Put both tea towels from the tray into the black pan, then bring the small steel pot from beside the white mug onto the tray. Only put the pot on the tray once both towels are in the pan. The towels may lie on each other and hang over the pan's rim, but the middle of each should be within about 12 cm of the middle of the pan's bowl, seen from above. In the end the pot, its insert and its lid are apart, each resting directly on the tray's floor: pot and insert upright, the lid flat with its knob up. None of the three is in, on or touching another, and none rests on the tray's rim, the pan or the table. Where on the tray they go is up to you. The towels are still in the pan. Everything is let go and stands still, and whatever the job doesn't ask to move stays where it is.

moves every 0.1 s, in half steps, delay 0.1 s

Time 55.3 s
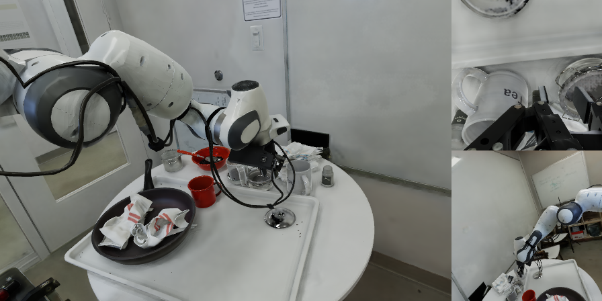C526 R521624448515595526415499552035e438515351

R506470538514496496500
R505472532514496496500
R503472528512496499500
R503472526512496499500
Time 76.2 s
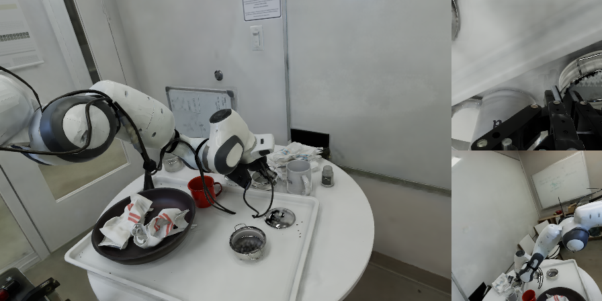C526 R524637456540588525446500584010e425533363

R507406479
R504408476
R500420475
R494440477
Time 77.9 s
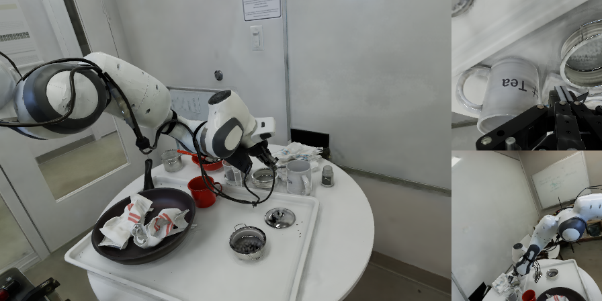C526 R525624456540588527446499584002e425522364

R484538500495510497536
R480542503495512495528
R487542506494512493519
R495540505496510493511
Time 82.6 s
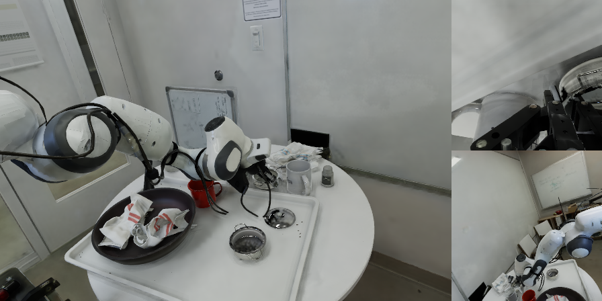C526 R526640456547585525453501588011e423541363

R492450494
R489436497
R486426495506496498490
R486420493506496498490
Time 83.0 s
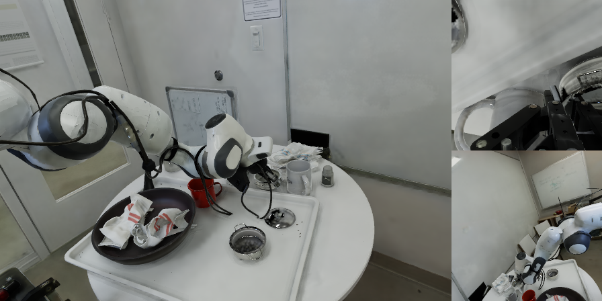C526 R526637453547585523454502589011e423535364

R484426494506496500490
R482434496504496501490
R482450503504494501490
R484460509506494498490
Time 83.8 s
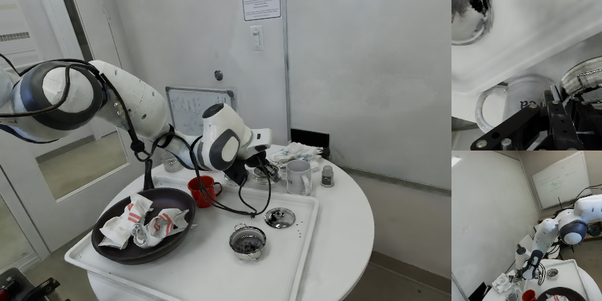C526 R525630449547586522454502589011e422522366

R493474514506496498490
R496480509
R499490502
hold
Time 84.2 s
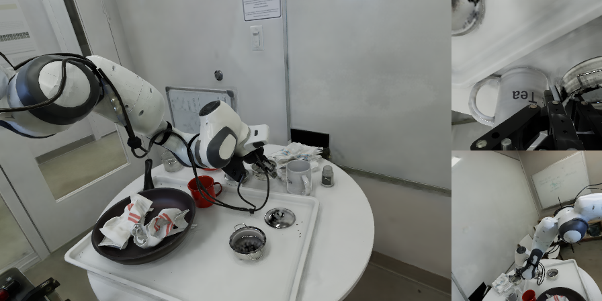C526 R524626452547584525452501588011e421520366

R502504499
R504506499
R504504501
R505502503
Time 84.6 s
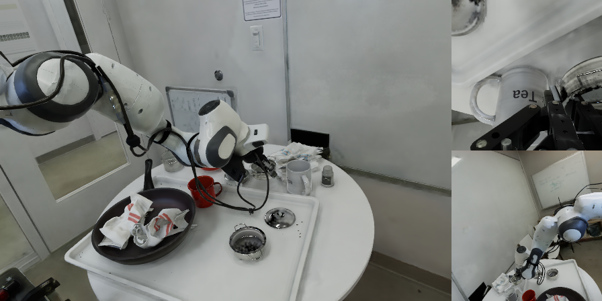C526 R524626451547585525452500588011e421519366

R505502503
R503502503
R503502505
R503502505
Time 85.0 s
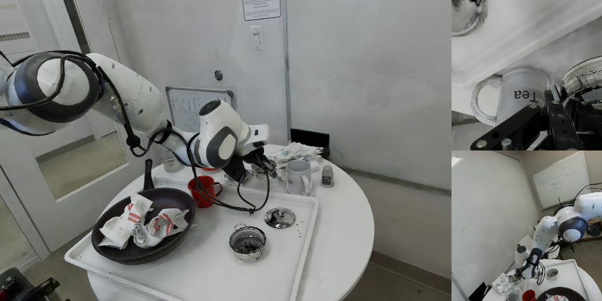C526 R524626451547585525452500588011e422519366

R503502505
R499500488
R494500469
R475500432
R456500400498498501490
R420498379497486503490
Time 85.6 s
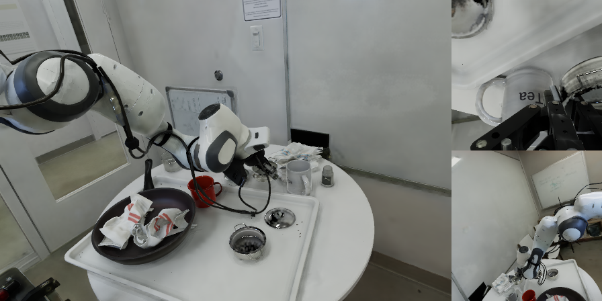C526 R525627448548583527452500588011e422517366

R386494369495476503490
R366492373495470505490
R357490379493468506490
R370498396493472506490
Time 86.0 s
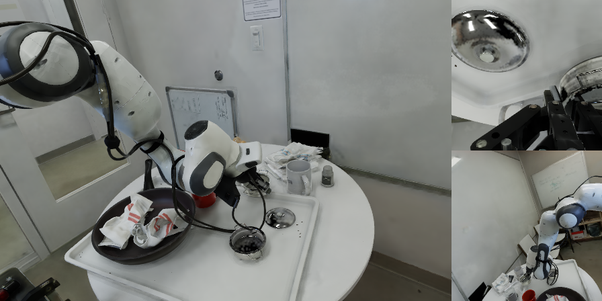C526 R512630431546582533441500581011e424505361

R387506412493478506490
R419520437495486505490
R445532459495490503490
R468532475497494503490
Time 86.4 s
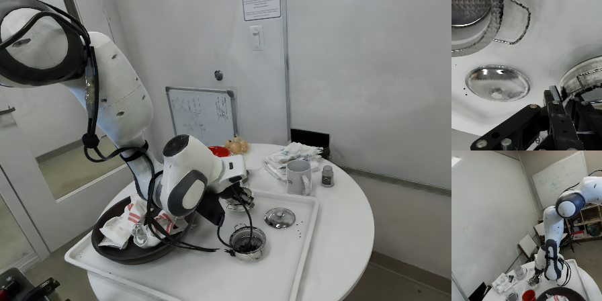C526 R501633422542584535435500576011e426499357

R484528486
R491528490
R494530493
R497524495
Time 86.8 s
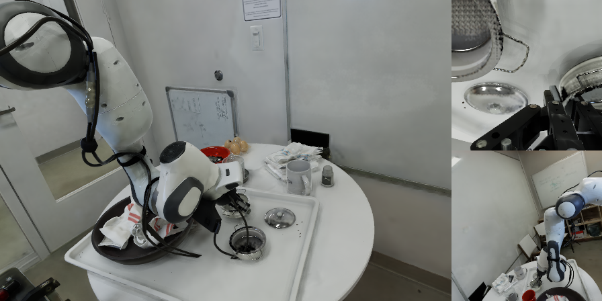C526 R498637421541584535434501575011e427500358

R499518498
R502512499500498500529
R502508501500498500529
R502506499500498500528
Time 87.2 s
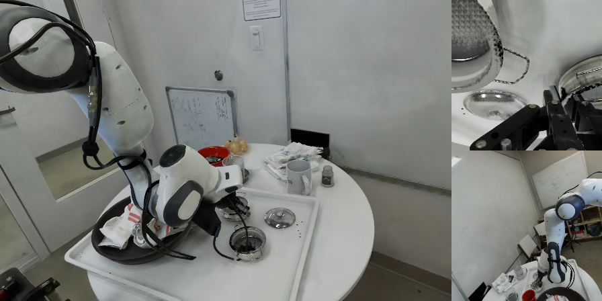C526 R498638420541585535434501575017e427501358

R501508498500498500519
R501508498500500500510
R501506498
R500504500
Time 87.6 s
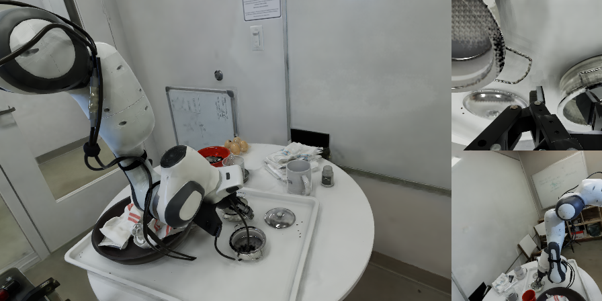C526 R498639420540585535433501574041e428501358

hold
hold
hold
hold
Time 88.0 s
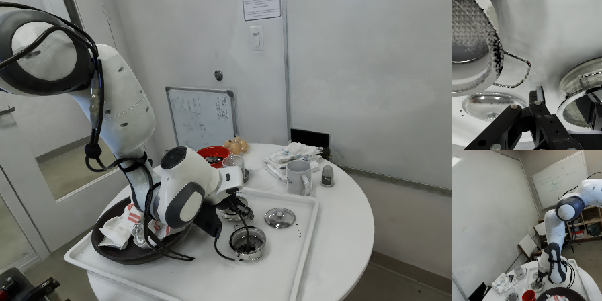C526 R498639420540584535434500575041e428502358

hold
hold
hold
hold
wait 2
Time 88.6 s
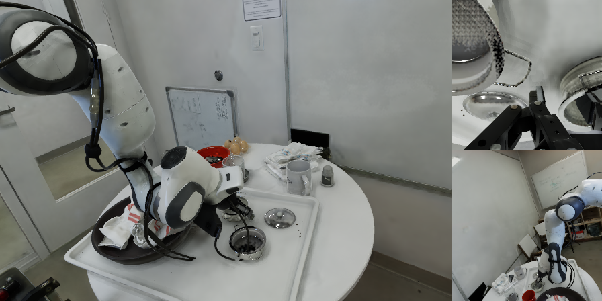C526 R498639420541584535434501575041e428502358

hold
R497482497
R497466495
R490428486499498502540
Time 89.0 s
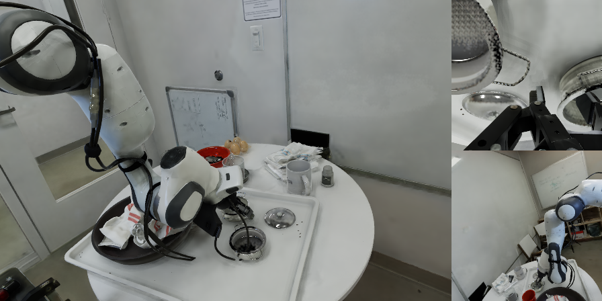C526 R498639420541584535434501575041e427501358

R484392478497498503540
R462358450489496511540
R442338423480492520537
R424332403474490526528
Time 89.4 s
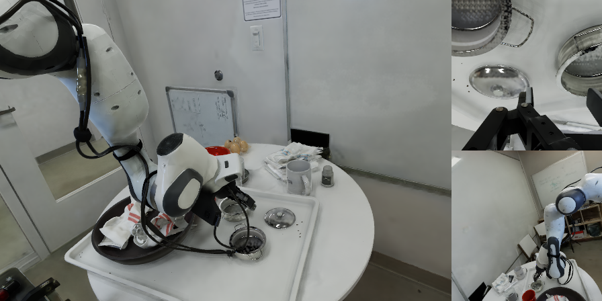C526 R498627420541584536433501574065e425492354

R414330391472488528519
R411344394474486526511
R411360402475484523500
R419386416480484520500
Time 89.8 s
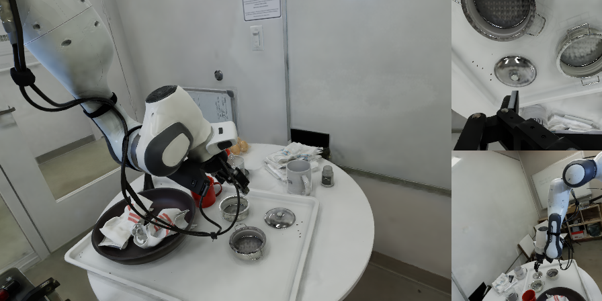C526 R492605409530592527431502572089e419469340

R427408431484486517500
R441432443487488514500
R453450455491490511500
R463468469494492508500
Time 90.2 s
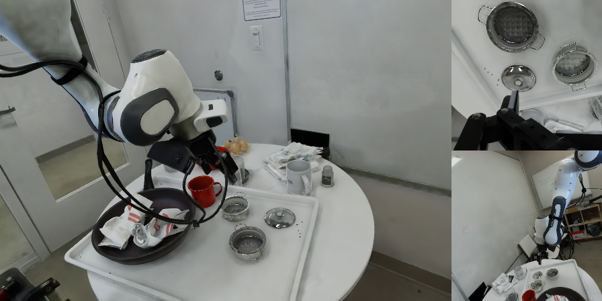C526 R486592401523595521428502569089e411457329

R470482479495492505500
R475488484497494505500
R478492487497494505500
R480490489497494505500
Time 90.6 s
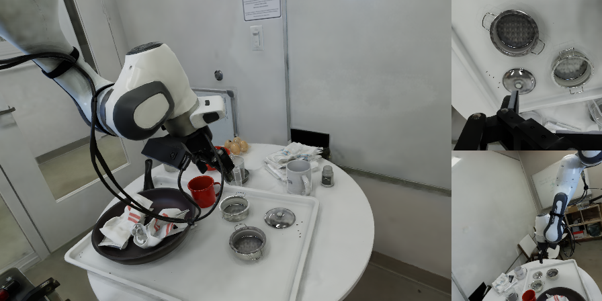C526 R484590399522596520427502569089e409455326

R481490491497494505500
R483488492
R490490492
R492494494
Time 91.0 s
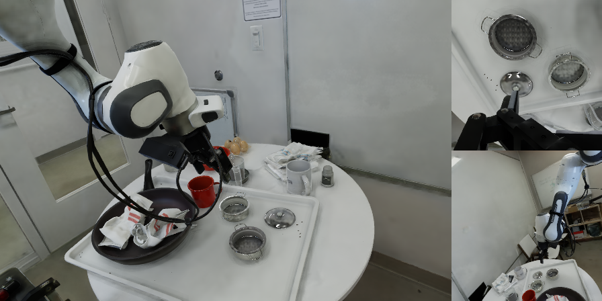C526 R482590398520596519426502567089e408454325

R497498497
hold
hold
R503502503
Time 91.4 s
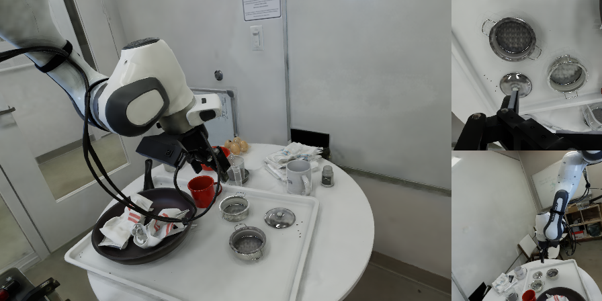C526 R481589398519596519425502566089e407453324

R503502503
R503502503
R503502503
R503502503
R503502503
R503502503
R503502503
R503502503
R503502503
R503502503
R503502503
R503502503
R502504501
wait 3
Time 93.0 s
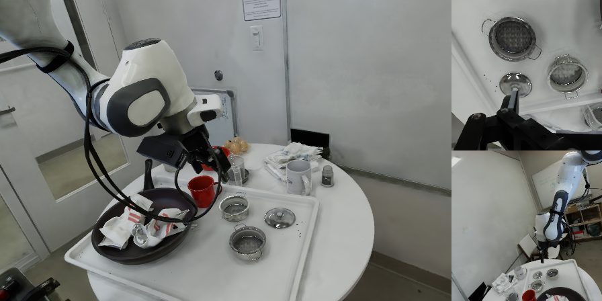C526 R481589398519596519425502566089e408454324

done
